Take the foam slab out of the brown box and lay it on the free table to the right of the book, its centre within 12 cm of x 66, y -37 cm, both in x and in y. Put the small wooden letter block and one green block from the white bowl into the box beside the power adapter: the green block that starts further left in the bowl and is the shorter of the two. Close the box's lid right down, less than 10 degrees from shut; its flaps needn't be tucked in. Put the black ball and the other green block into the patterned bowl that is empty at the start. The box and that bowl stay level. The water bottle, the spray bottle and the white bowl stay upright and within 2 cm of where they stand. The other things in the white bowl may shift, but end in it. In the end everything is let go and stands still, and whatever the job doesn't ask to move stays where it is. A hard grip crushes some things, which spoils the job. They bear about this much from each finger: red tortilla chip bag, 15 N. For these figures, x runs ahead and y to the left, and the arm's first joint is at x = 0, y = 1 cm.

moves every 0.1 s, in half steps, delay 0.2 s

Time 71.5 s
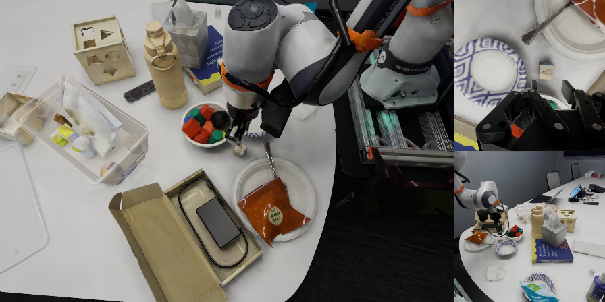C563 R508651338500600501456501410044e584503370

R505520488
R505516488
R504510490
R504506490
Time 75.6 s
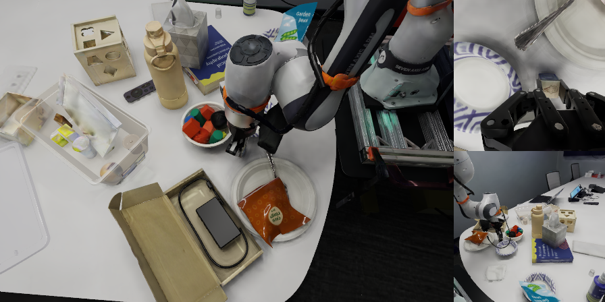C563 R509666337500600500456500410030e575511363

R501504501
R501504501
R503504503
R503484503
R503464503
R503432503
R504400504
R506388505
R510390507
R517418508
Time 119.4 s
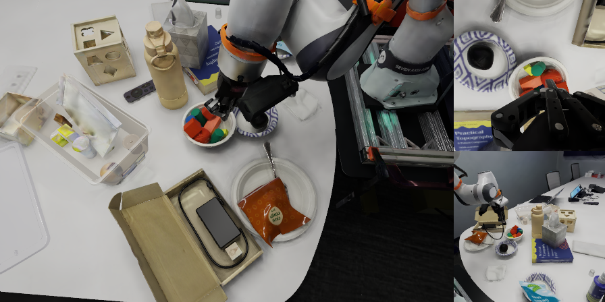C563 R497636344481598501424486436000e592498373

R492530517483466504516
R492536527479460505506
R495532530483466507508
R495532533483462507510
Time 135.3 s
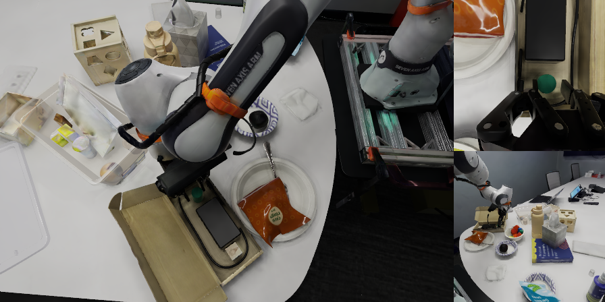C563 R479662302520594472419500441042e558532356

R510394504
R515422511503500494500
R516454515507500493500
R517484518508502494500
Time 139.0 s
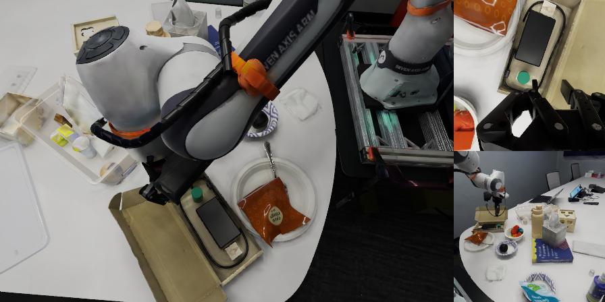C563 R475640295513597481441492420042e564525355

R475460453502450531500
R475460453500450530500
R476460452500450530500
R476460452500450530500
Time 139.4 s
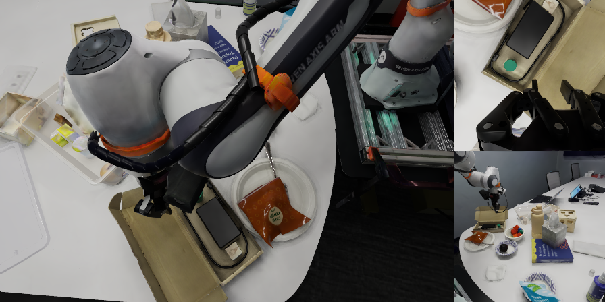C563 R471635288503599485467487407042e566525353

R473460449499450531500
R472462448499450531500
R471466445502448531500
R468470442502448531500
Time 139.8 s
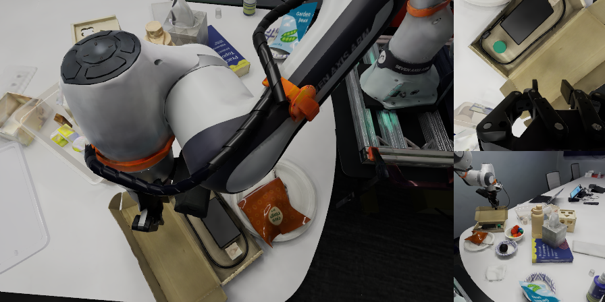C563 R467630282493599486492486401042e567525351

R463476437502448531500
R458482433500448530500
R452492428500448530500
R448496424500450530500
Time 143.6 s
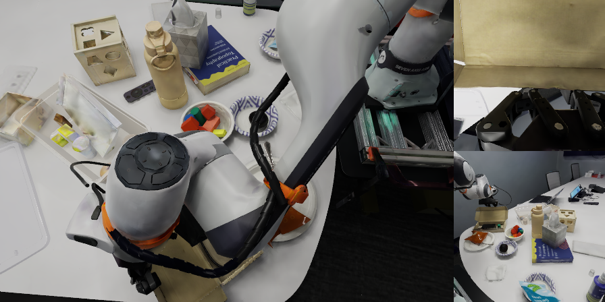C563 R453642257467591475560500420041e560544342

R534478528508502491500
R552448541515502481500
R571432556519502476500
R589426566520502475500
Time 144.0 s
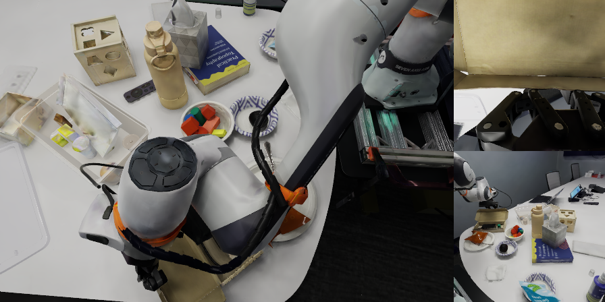C563 R455645258468591476560500420041e561543343

R589438566517502478500
R599458572515502481500
R605472578513502482500
R602484575512502484500
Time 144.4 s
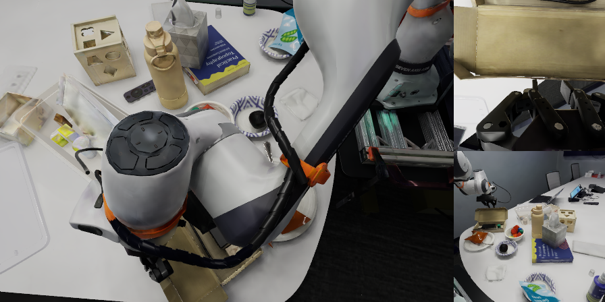C563 R461635263475595481560500420041e564534345

R611496583512502484500
R618508587512502484500
R612516584512502484500
R614538586512502484500
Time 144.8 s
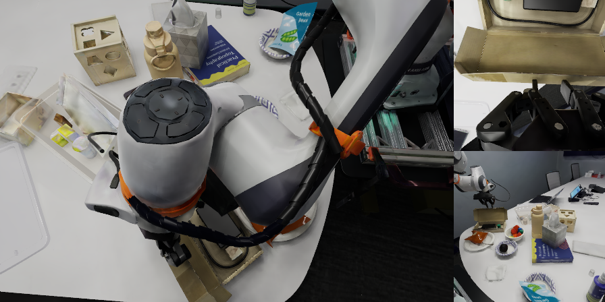C563 R469630269478596484560500420041e569524349

R614556586511502485500
R604566579509502487500
R599588575509502487500
R595608571511502485500
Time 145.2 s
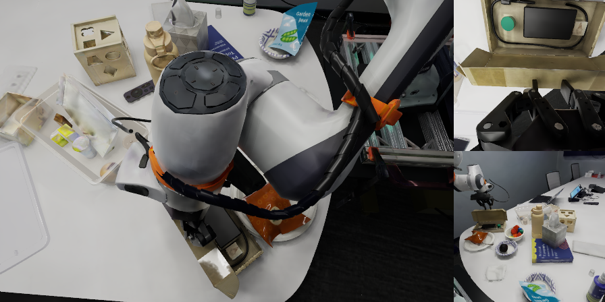C563 R480629277482597486561500421041e574516353

R583614563509502487500
R571632556508504488500
R558638546505504491500
R537606531503504494500
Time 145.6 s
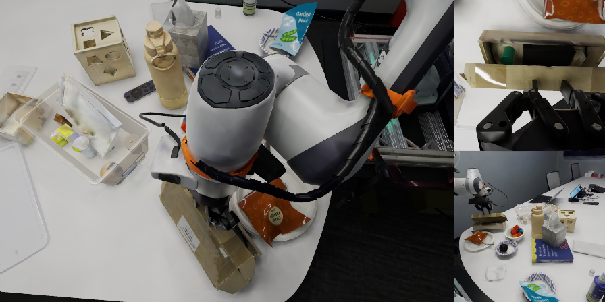C563 R489634284485598489561500421042e577512356

R521578519
R512554511
R507536507
R505528507
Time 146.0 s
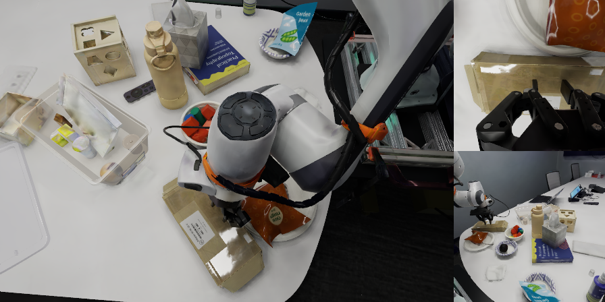C563 R496654289489599492561500421042e574517352

R503520505
R502512504
R502508504
R502508504
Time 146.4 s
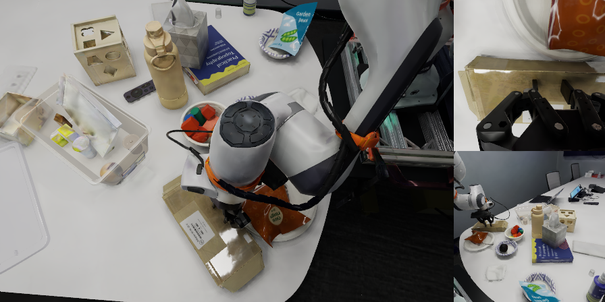C563 R496658289489599492561500421042e572520351

R503474505
R505440507
R517398523
R532366542
R549368560
R558384570503504494500
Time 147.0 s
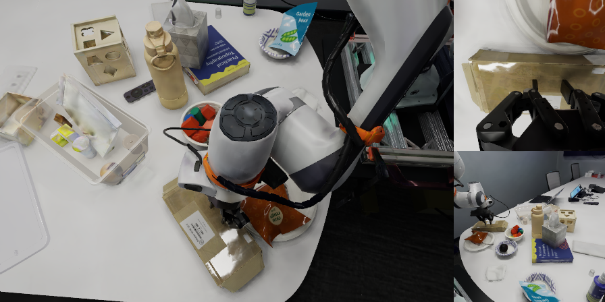C563 R495652288487599491561500421042e574517353

R552426562503504494500
R542460551503504494500
R533486538503504494500
R524498530503504494500
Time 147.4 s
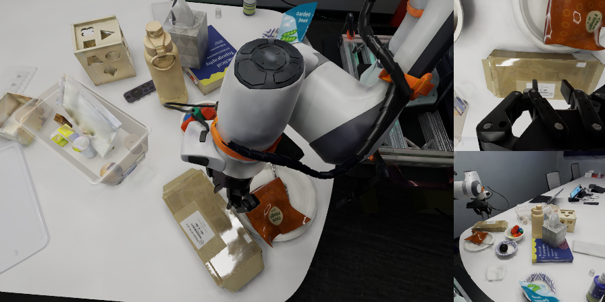C563 R498637292486599490561501421042e582508360

R518498524503504494500
R515496522503504494500
R514492518
R511490512
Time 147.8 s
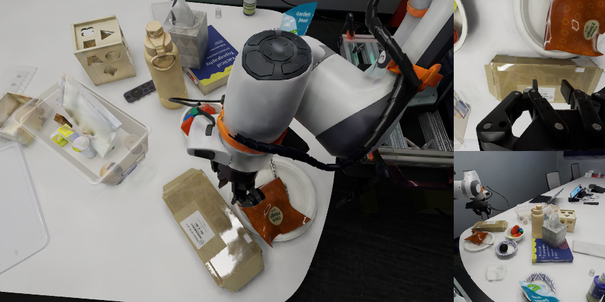C563 R501637295487599491561501421042e584506361

R509492505
R506496500
R503500497
hold
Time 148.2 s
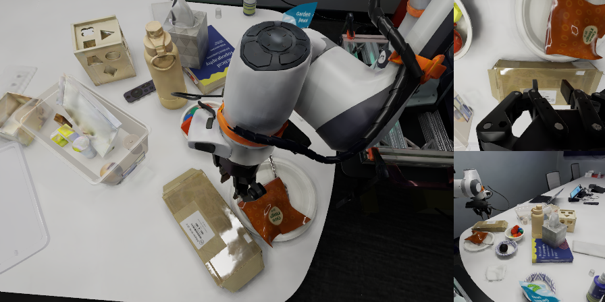C563 R502635297489599492560500420042e585505362

R499504499
R497504500
R497504500
R496502499
R497502497
R497502497
R497502497
R497502497
R497502497
R497502497
R497502497
R497502497
R497502497
R497500497
R497500497
R497500497
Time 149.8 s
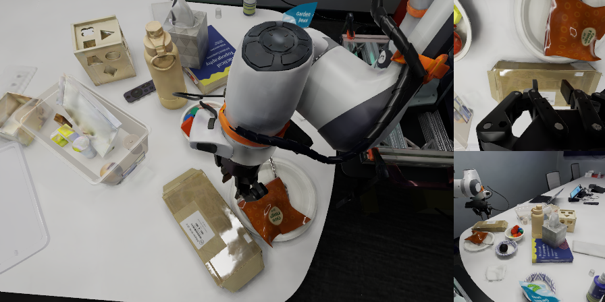C563 R502635297489599492560500420041e585505362

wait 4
R497502530501502501490
R498504560503504500490
R497506570503504500492
R499506588504506498487
R501502598504506498487
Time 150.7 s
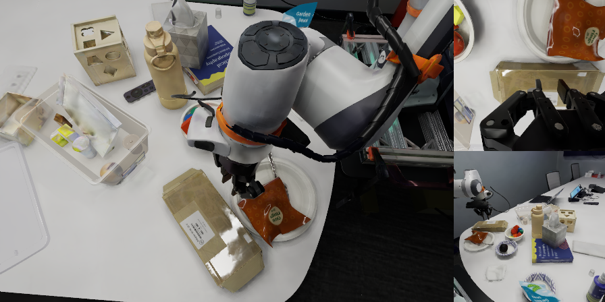C563 R501636300490599493559500419031e585505363

R504498606504506498489
R509494589
R506494589503506500489
R505494590503506500490
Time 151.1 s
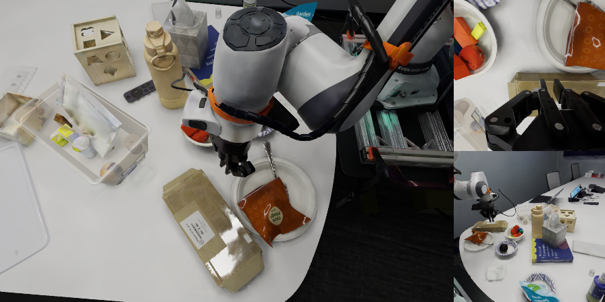C563 R499639312491600496556502417018e584504365

R500496599503506500492
R500496584503506500500
R493496585503506500493
R486496584506506500493
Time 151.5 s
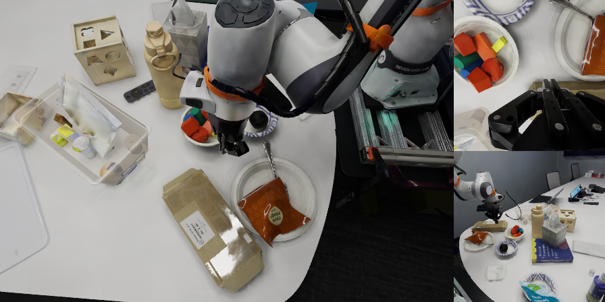C563 R497640325492600499554503416008e584503368

R480498592506506500495
R484498577506504500500
R477500579505504497500
R469504577507504495500
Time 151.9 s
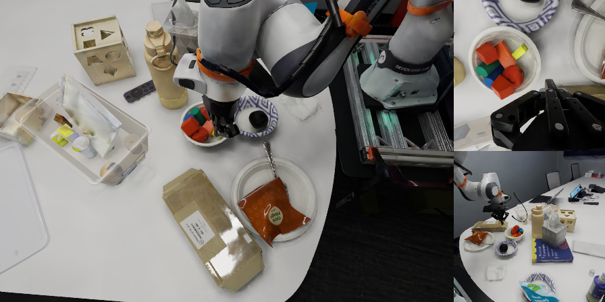C563 R494640334493600500551504414000e584503371

R459506582508506497499
R461506567508504497499
R455508565508504497499
R454508561507504495499
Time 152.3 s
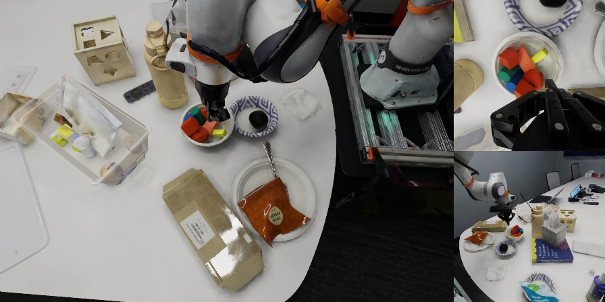C563 R488640347493600502548505412000e581503373

R454508558507504495499
R456508555507504495499
R464506546505502497499
R476506532505502497499
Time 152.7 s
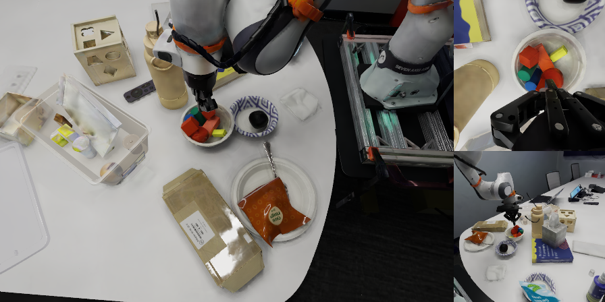C563 R482641355494600505546507411000e578505373

R484510524
R490512520
R491514519
R491514522
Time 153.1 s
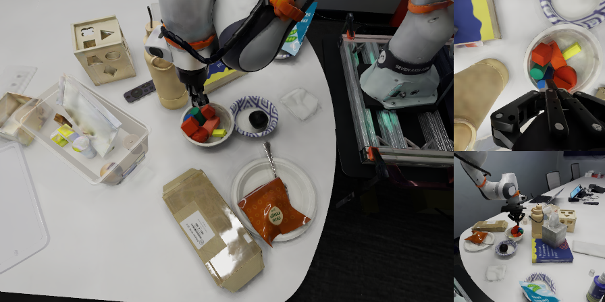C563 R478643359495600506544508411000e574507373

R490514520
R490514520
R491514516
R494510513
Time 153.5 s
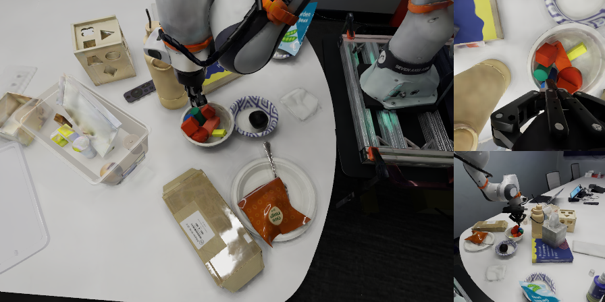C563 R477645361495600507545508411000e573509373

R495506509
R496502507
R497500506
R497498506
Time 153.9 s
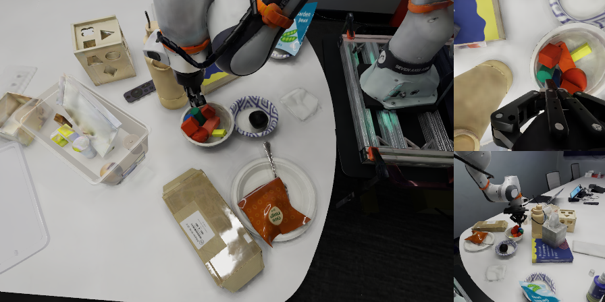C563 R476646362496600508545509411000e571510373

R499498507
R499498507
R499500504
hold
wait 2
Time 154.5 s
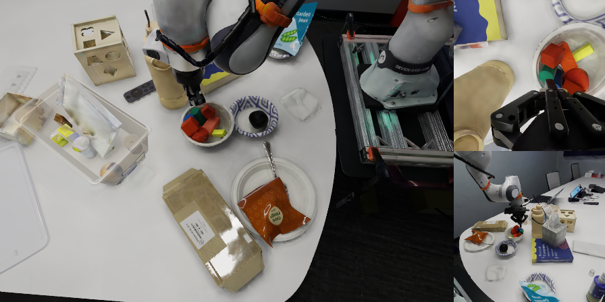C563 R476646363496600508544509411000e571510373

hold
R504514498
R507530498
R506538500
R503542500
R500538500
R499530499
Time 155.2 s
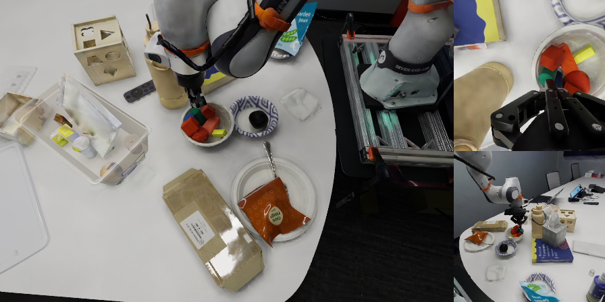C563 R476649363497600508545509411000e570511373

R497522497
R497516497
R496510496
R497508497
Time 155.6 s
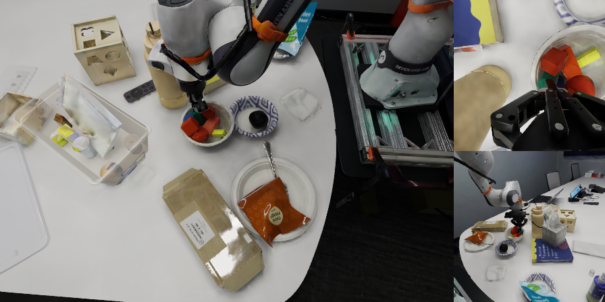C563 R477653363497600508545509411000e568513372

R504508496
R511510497
R520510496
R528512496
R535512497
R544512496
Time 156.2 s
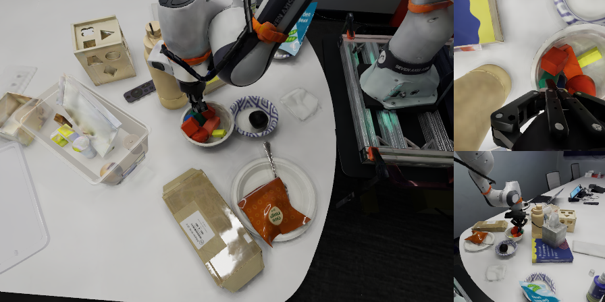C563 R477654363496600508545509411000e568513372

R549512496
R555514496
R552514496
R547514496
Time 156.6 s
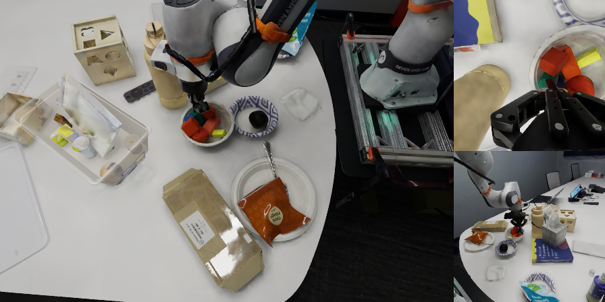C563 R477654363495600508545509411000e569512372

R540514498
R534512498
R518494500
R504476501
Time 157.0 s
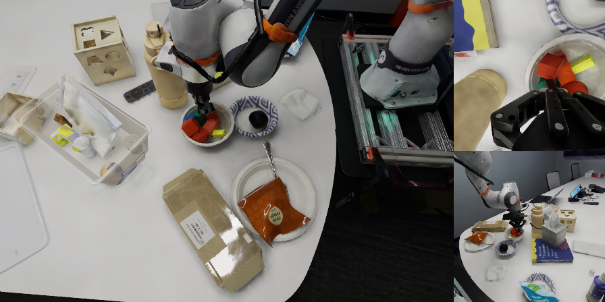C563 R481654362496600507546509412000e570511372

R493462499497508497520
R486450498491510495520
R484452497488510492536
R481456494485508492526
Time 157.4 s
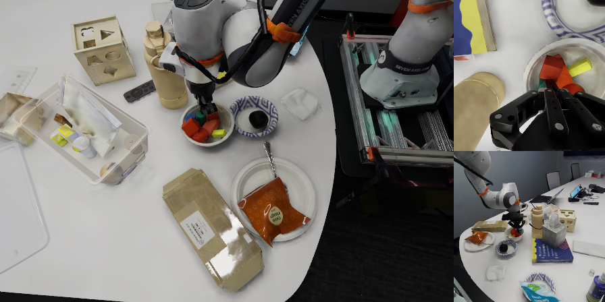C563 R482654362496600507546508411003e570511372

R486466495488504492517
R488476495491502495508
R491480495496500496500
R494482495
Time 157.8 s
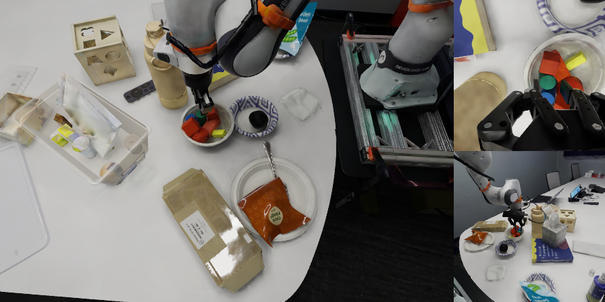C563 R481650362498600502541503409039e571510374

R494482495
R494482495
R493484496
R496488499
